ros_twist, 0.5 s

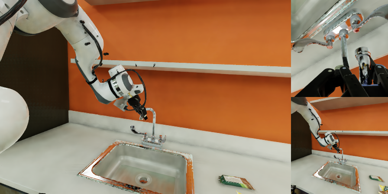R 714 -124 184, 41 -39 -83, 67 74 -1, 34. Camera -94 -351 441, 95 27 -16, 28 -96 6

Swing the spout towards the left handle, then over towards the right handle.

twist: {linear: {x: -0.050, y: -0.084, z: 0.002}, angular: {x: 0.07, y: 0.15, z: 0.77}}
gripper: {position: 0.034}
